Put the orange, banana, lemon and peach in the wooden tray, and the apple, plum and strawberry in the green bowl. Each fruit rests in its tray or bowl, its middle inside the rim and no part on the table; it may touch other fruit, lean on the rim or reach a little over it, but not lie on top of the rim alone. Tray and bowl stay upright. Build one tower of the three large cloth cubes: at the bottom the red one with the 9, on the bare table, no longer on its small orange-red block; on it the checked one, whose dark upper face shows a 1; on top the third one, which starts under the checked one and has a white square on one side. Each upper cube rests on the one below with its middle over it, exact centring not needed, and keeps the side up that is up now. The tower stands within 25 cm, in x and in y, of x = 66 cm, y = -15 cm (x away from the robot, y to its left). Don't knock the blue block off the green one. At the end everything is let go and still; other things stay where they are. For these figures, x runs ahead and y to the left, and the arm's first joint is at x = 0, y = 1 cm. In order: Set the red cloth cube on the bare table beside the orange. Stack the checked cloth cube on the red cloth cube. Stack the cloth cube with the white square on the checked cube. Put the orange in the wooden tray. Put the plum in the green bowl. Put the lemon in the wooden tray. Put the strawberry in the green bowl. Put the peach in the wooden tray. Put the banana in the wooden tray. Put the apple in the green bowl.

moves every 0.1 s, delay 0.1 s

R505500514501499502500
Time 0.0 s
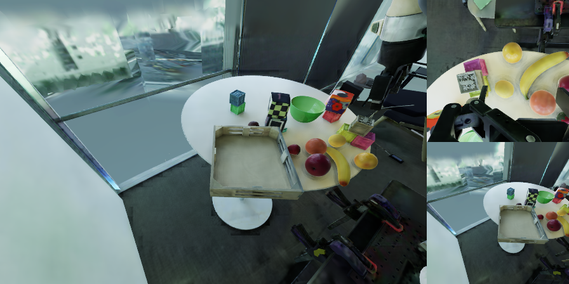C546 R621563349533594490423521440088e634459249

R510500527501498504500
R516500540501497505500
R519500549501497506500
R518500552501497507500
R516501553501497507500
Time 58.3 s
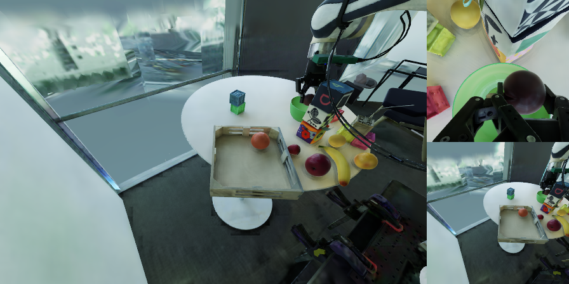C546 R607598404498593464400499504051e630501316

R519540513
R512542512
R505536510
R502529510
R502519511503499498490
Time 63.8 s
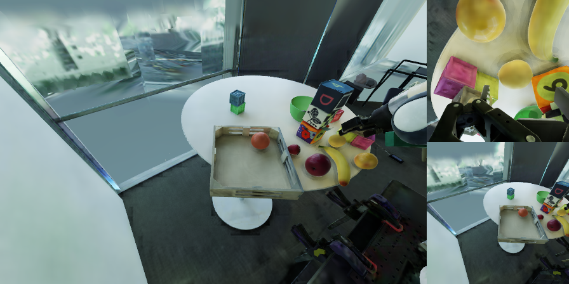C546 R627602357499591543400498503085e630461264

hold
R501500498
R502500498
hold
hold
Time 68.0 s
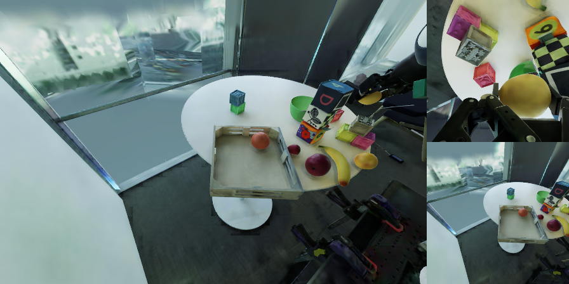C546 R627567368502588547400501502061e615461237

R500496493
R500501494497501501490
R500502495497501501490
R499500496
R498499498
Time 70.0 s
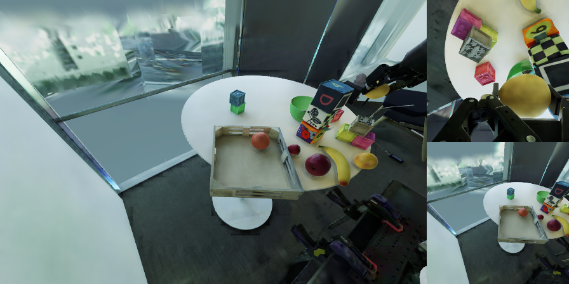C546 R626561366500590544400499502061e612463229

R462477484495485499490
R458485483495483498490
R458492483494482498490
R459496484494482498490
R459499485494482497490
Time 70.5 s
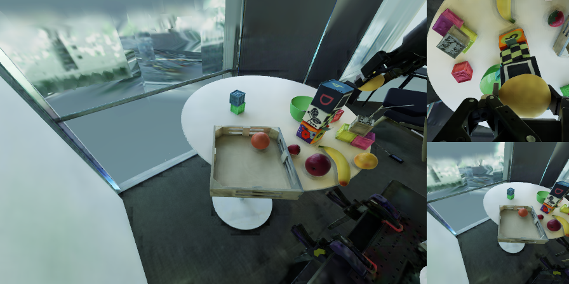C546 R609555360493593536402499483061e612465222

R458500485494482497490
R457501486494482497490e510497502
R455502486494481497490e509496506
R454503487494481497490
R454505488494481497490
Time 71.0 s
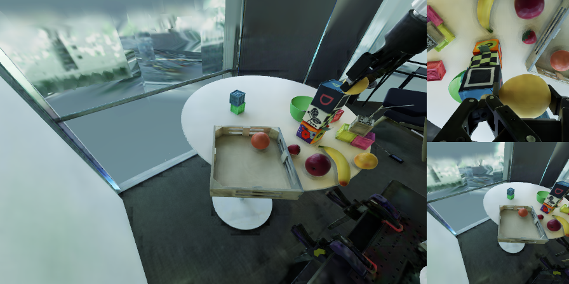C546 R593554352490596526407501463061e615464221

R454509490494481497490
R453513490494481497490
R453516491494481497490
R455522491494481497490
R456527492493481496490
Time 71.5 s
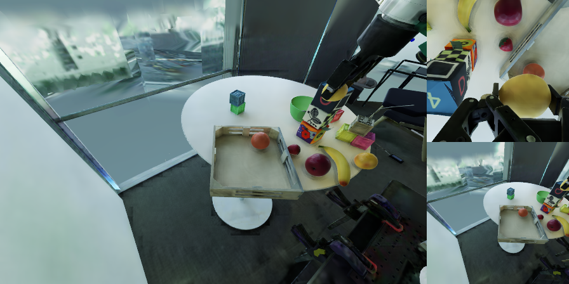C546 R577557347490598518417502444061e616463225

R458530492493481496490
R461535493493481497490
R463539494494481497490
R465541496494481497490
R468545499495481498490e508495560
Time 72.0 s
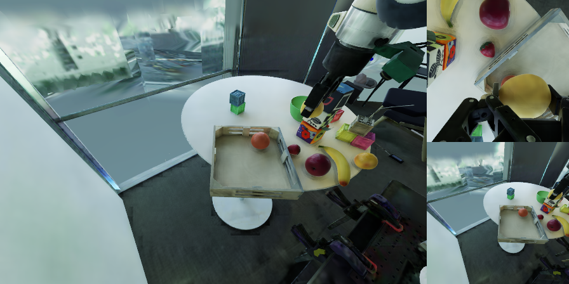C546 R565569341495600508431502428061e617461236

R470547501496481498490
R471548502496482499490
R472551501496484500490
R472551501496486500490
R474551501496488501490
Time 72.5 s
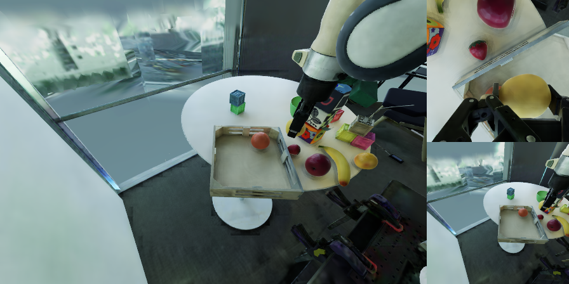C546 R560585340503600503449504414061e620461255

R474552502497492503490
R473552502498495505490
R475538501498498505490
R478537500498499505490
R480536502499499505490
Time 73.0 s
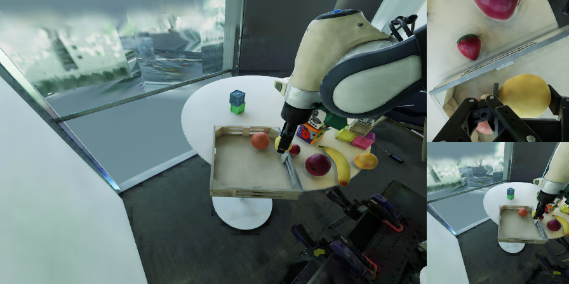C546 R557602340504600500454502411061e623466275

R481540502500499505490
R482543500500500504490
R483538499499500504490
R483531499499500504490
R484520500499499505490
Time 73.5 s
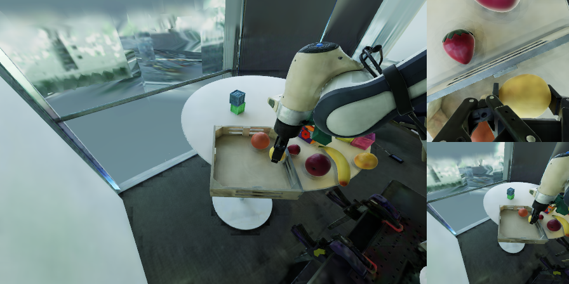C546 R556615341504600500454502411061e622471286

R484513500500499505490
R485507500501499504514
R486504500501500504510
R486502499501500504510
R487502499501499504505
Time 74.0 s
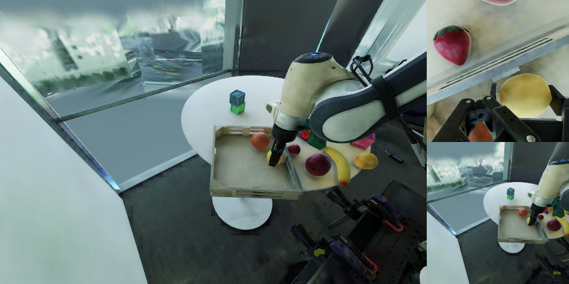C546 R556618341503600500454501411071e622473290

R489495497501499504500
R490488496501499504500
R492476495
R494465494
R501444497
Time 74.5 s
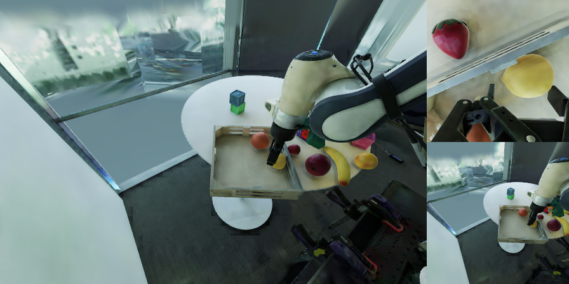C546 R553614342500600501454501411071e622471286

R510429498
R530431505
R546439512501497498500
R554462514501497498500
R551481511500497498500
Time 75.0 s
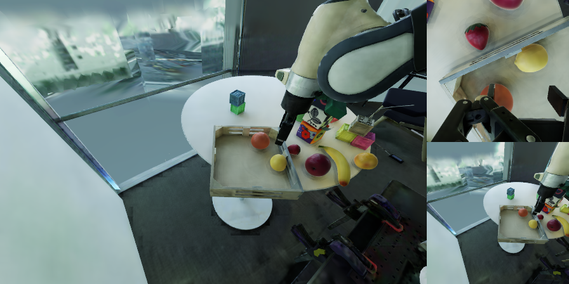C546 R561592348499600501454501411071e624464272

R541494506
R531500502
R521501500
R518500499
R515499499
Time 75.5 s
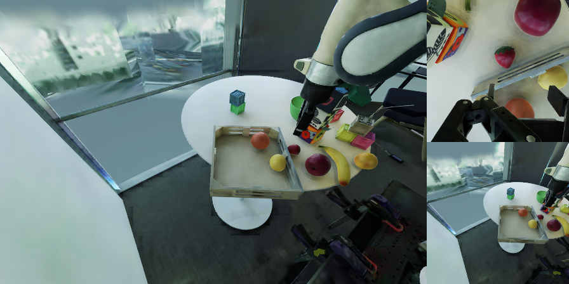C546 R573591353501600501455502411071e625462267

R514499498
R512499498
R512499497
R511499497
R511499497
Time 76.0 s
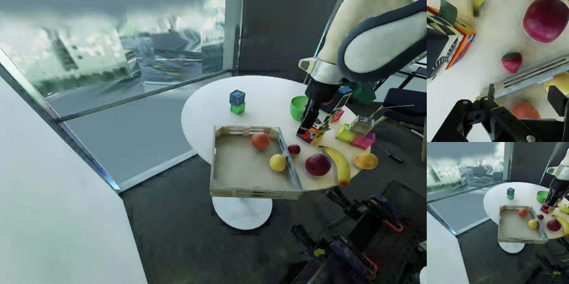C546 R577591355501600501455501411071e626462267

R510498497
R507498495
R504498494
R503498493
R502498493
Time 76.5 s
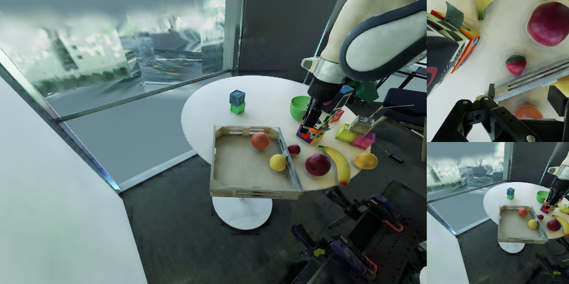C546 R578591356501600501455501411071e626462267

R502499493
R503499494
R502499495
R501499497
hold
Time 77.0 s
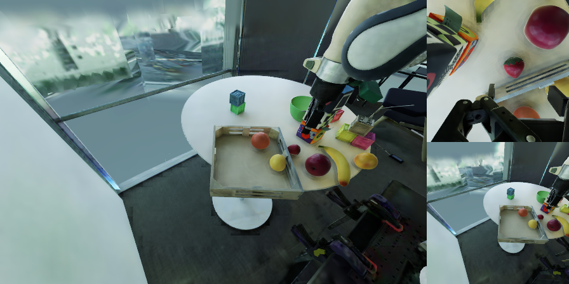C546 R579590354500600500456501410071e625462265

hold
hold
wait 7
R499510500500501500500
R500520500500502500500
R500535502500505500500
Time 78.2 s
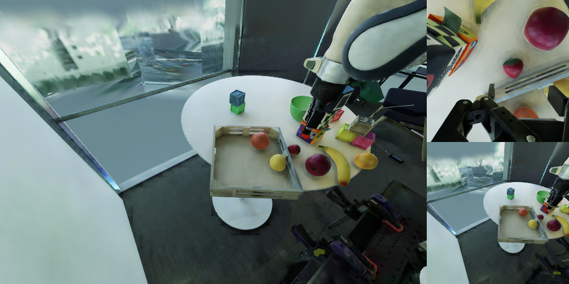C546 R580591353501600500456500410071e626462266

R499546505501506501500
R498541506501505501500
R496545506501506502500
R494547507501506502500
R493549506501505501500
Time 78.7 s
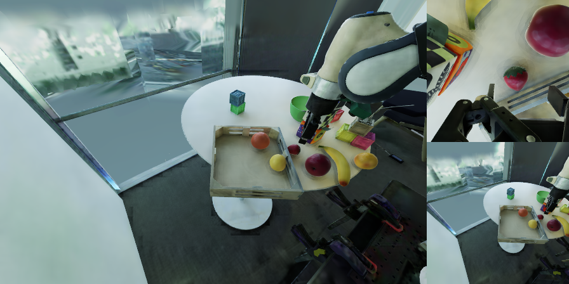C546 R581604354501600499450500413071e630466277

R492549505501504501500
R492544505501502501500
R492538507
R492528507
R492521507
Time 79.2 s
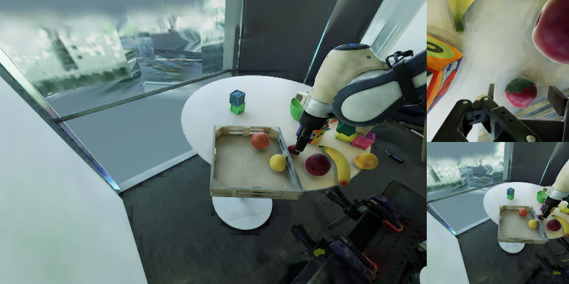C546 R581618353501600498448499415071e631471288

R493514507
R494510507
R494508506503501501460
R495508506503501501460
R495507505503500500460
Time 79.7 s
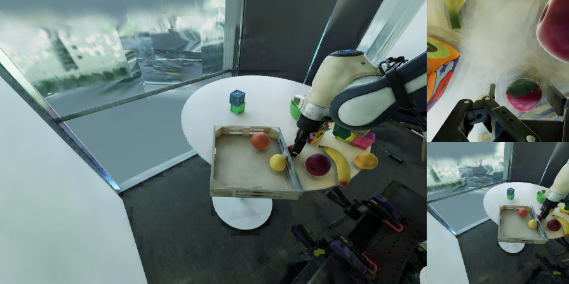C546 R580620354500600498447499415060e631473290

R496506504502500500461
R496504501501500500470
R497501500501500500476
R498496499501500501477
R498491498501500501477
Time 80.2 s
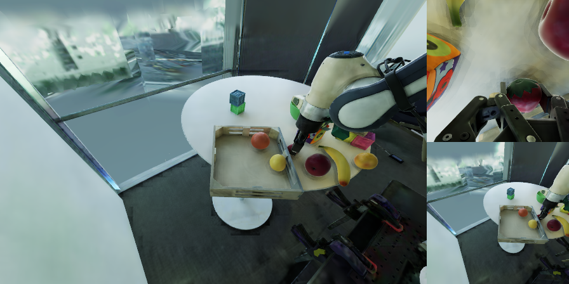C546 R580620354501600500447500415044e631473290

R499477498
R500464498
R502452497
R507446495
R509434492500499497490
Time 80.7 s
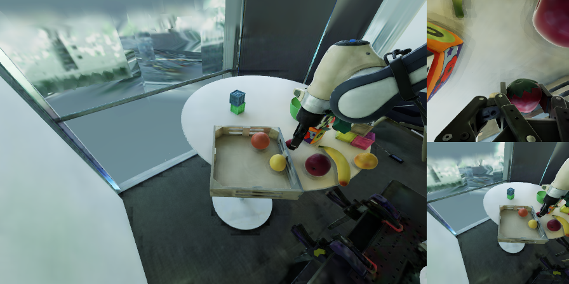C546 R577611356497600501446499416044e630469283

R510424490500499497490
R512417491500499496490
R512413493500498496490
R514413499500498496490
R514415504
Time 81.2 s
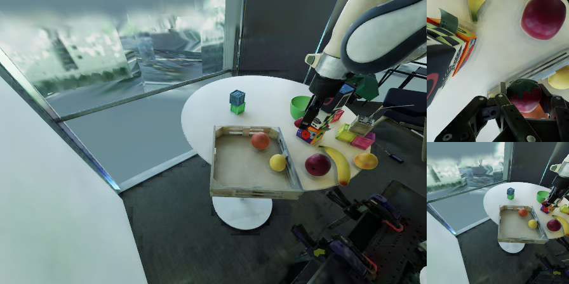C546 R578582357499600500446500416044e625461263

R517421516
R520426526
R521443533
R520459536497499502490
R519471537497499502490
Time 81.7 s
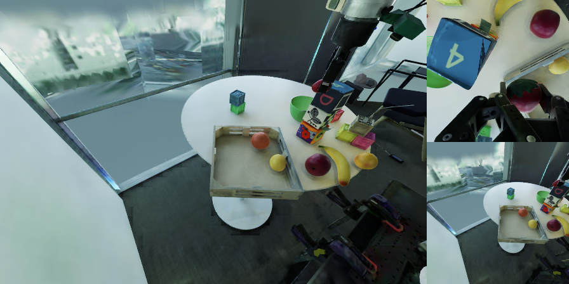C546 R585555366502600503446504416044e623460255

R519483540497498501490
R518490543496498501490
R518493544496498501490
R518498546496499502490
R518502547496499502490
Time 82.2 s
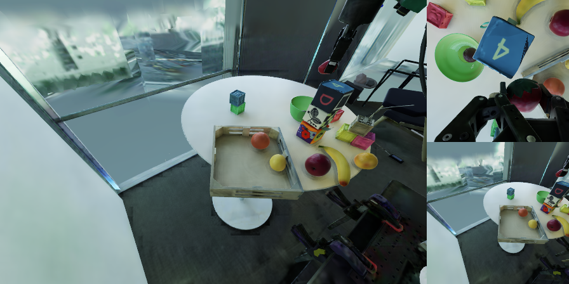C546 R592550381502600503447504415044e628462267

R517504546497500502490e518518550
R516511545497500502490e515520549
R514516543497500501490
R513521542497499500490
R511527538497498500490
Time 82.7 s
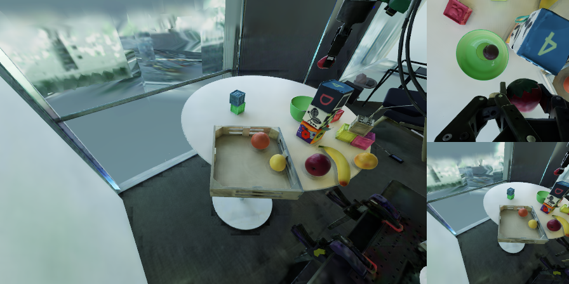C546 R600554397500600503446502416044e634468282

R511533536497499500490
R510535533
R508539530
R506541527
R504540525
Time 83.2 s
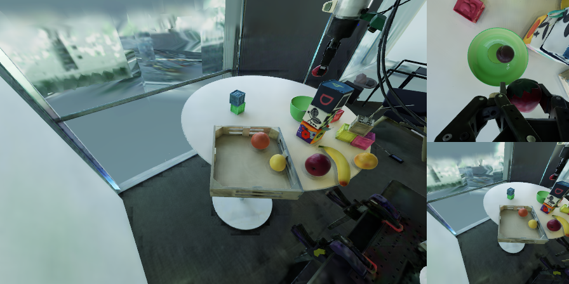C546 R605567408501600500447500415044e638476294

R501530519
R500526516
R500522513
R500519511
R501518510
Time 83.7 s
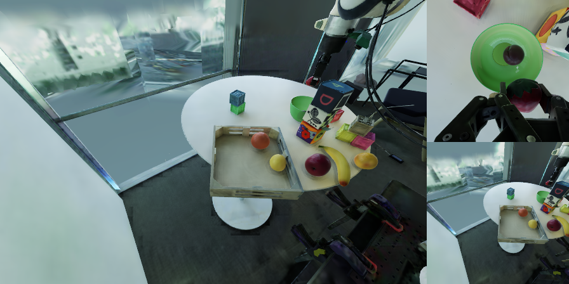C546 R606578412500600499447499415044e639481301

R501515509
R501513509
R500511508
R500511508
R500511508
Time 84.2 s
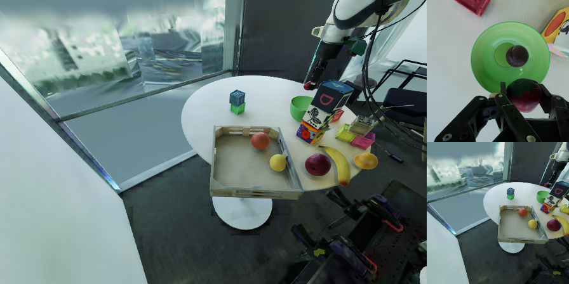C546 R606583413500600499447499415044e640483303

R501510508
R500507507
R500505506
R500502506
R500501506
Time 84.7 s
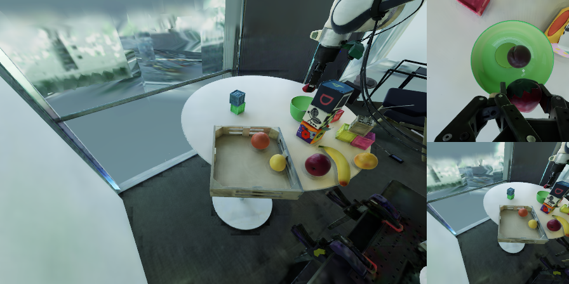C546 R606585413500600499447499415044e640485304

R500501506
R500502505
R500502504
R500502503
R500501502
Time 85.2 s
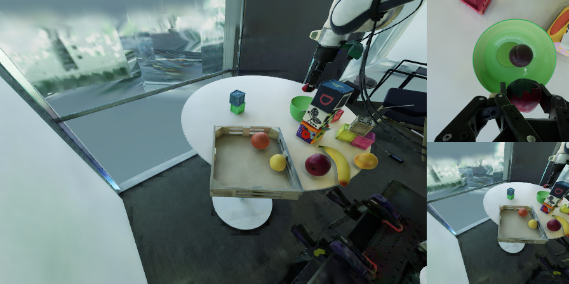C546 R606586414500600500447500415044e639485304

hold
hold
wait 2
R508492498500491500490
R516485497500483500490
R525487495500476500490
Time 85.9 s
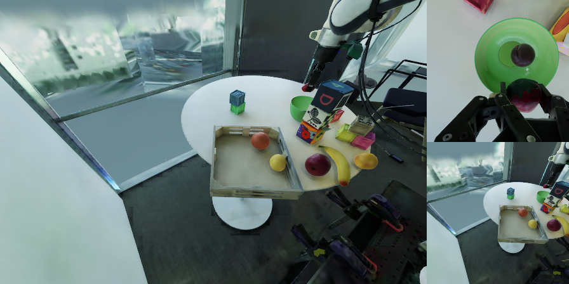C546 R607585415501600501452501412044e640485304

R532491491499473500490
R530503488499471500490
R524514485498471500490
R515523485498470501490
R507528489499470501490
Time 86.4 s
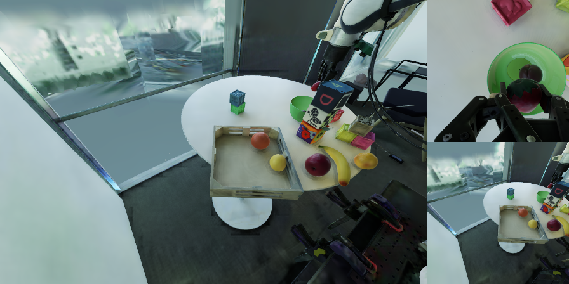C546 R618587415502600501483501402044e644486304

R502537493499476502490
R500543495500482502490
R499546496500487502490
R499545496500491502490
R500543496500494502490
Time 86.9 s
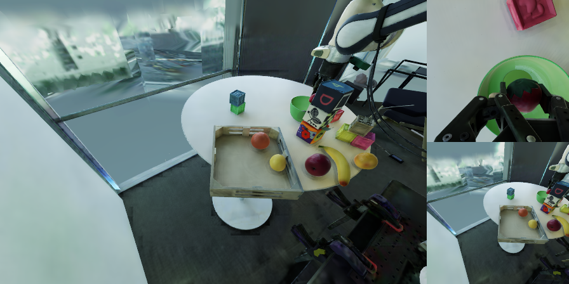C546 R618602414502600500504500400044e647490308

R501533497500496502490
R501525497500497501490
R500515497
R500508498
R499503498500498501514
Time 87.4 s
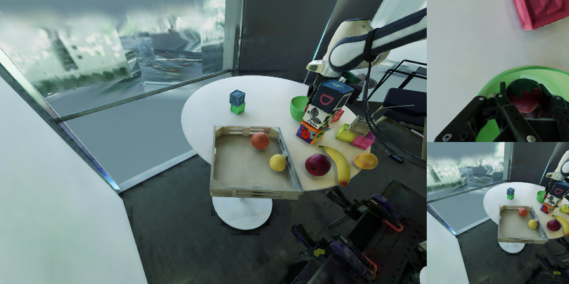C546 R619613414501600500505500400044e649495311

R499501498500498501511
R500499498501498501511
R500499498501498501505
R500492496
R501485493
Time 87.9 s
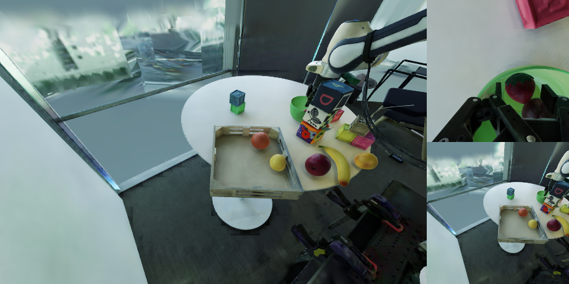C546 R618613415500600501506501400055e649495311

R501473492
R501462492
R500467490
R500476487
R499486484496500501500
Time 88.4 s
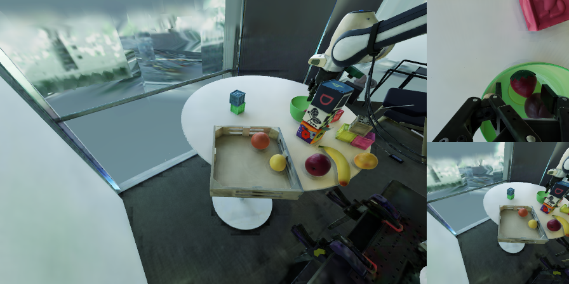C546 R619605417501600504507504400055e648493309

R499493484496500502500
R498495485496500502500
R498495485496500502500e498491494
R499494488497500501500
R500494492
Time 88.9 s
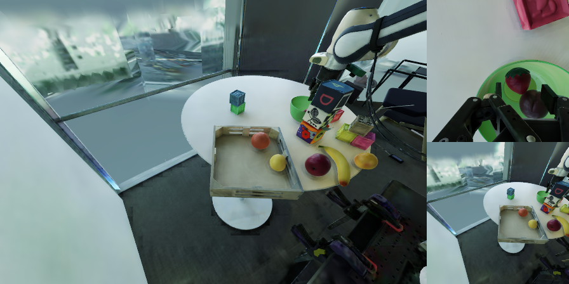C546 R618605414500600501507501400055e648491308

R502496496
R502498498
R502501500
R502502501
R501502502
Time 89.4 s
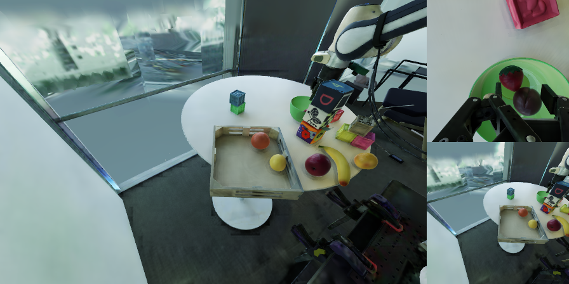C546 R619603412500600500507500400055e648489307

R499501502
R498501503
R497501503
R498500503
R498500503
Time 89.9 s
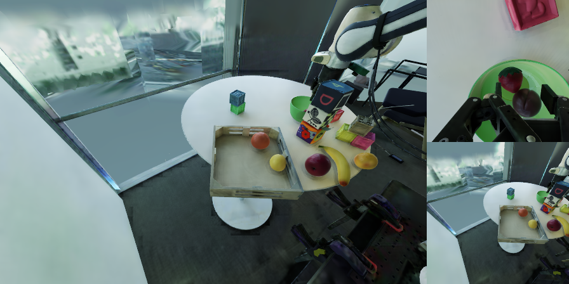C546 R619603412500600500507500400055e647489307

R499500503
R500475502
R501451501
R503429494500501500500
R504417486499502500500
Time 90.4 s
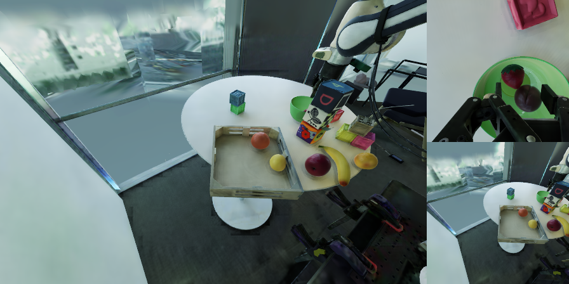C546 R619595414500600501506501400055e646486303

R507416474499502500500
R510421465499503500500
R515433451499503499509
R519443439498503499509
R520461434498503498508
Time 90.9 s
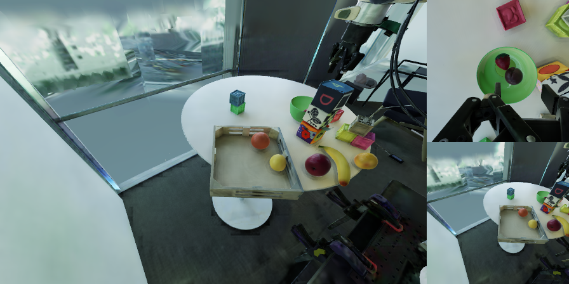C546 R621564405498600502502502400064e643473288

R520474434498503498500
R519485438498502497500
R518493439498502497500
R518498440499502497500
R518500441499502497500
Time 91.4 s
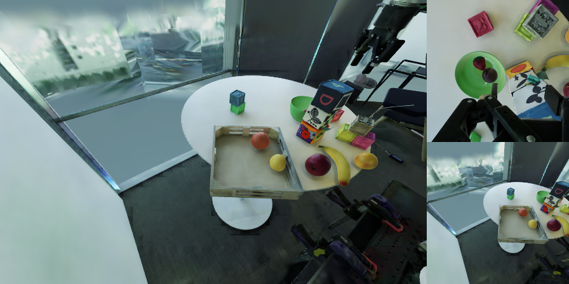C546 R626555386497600501499500400064e635463268

R520504442500502497500
R521506443500502497500
R522509444501503496500
R521514446501503496510
R520519448501503496510e475501453
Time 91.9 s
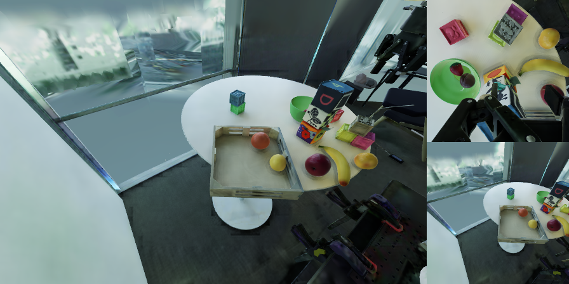C546 R631555367497600499496499400066e625460252

R519522450501502497508e478502456
R516528453501502497500
R514533456501502497500
R513536459501502497500
R512540463501502497500
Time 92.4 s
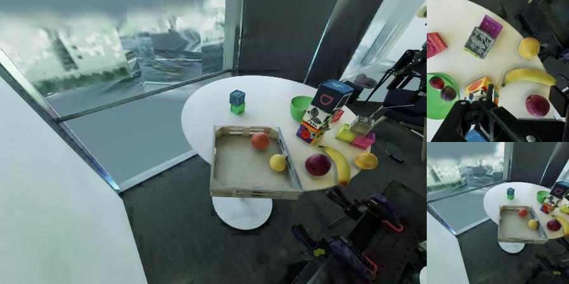C546 R636564352498600500492499400074e619460240

R511543468501502498500
R510545471
R509548476500501498509
R507550480500501498509
R505550484500501498508
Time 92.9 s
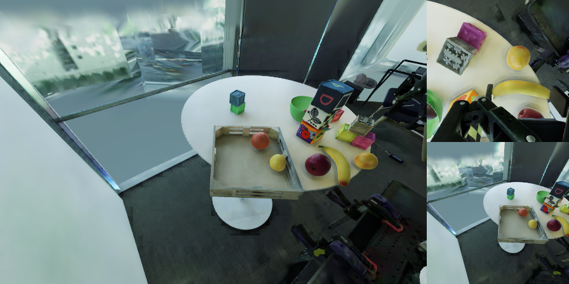C546 R639579342499600501489501401083e618461237

R502539490
R500536493499500499500e513496521
R499533497
R498532497499501499500
R499528497
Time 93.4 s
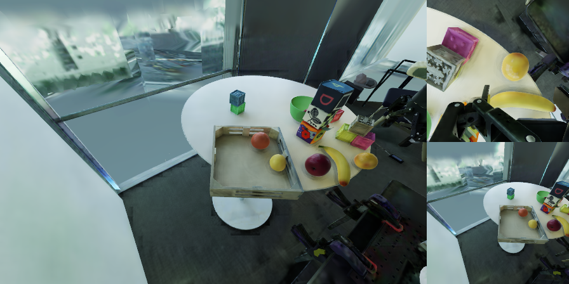C546 R640590339499600502488502401083e620460241

R500525498
R500522498
R500520499
R500519498
R500518498498500498500
